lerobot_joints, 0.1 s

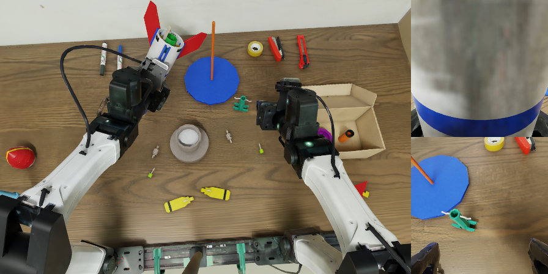R joints 3 74 43 -8 -3 7, 378 -226 168, 77 9 -63, 0 -99 -14, 68. L joints -21 93 60 6 -6 22, 466 100 202, 86 -20 -47, -41 -83 -39, 69. Camera 54 -25 835, 34 -2 -94, -7 -100 0
{"right_j1.pos": 3.4, "right_j2.pos": 73.7, "right_j3.pos": 43.2, "right_j4.pos": -7.9, "right_j5.pos": -2.8, "right_j6.pos": 7.2, "right_grip.pos": 70, "left_j1.pos": -21.1, "left_j2.pos": 93.3, "left_j3.pos": 60.2, "left_j4.pos": 5.5, "left_j5.pos": -5.5, "left_j6.pos": 22.0, "left_grip.pos": 71}

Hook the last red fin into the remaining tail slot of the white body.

{"right_j1.pos": 2.3, "right_j2.pos": 67.4, "right_j3.pos": 39.4, "right_j4.pos": -14.5, "right_j5.pos": 5.4, "right_j6.pos": 17.2, "right_grip.pos": 70, "left_j1.pos": -22.9, "left_j2.pos": 100.0, "left_j3.pos": 54.7, "left_j4.pos": 19.2, "left_j5.pos": -16.7, "left_j6.pos": 14.4, "left_grip.pos": 29}
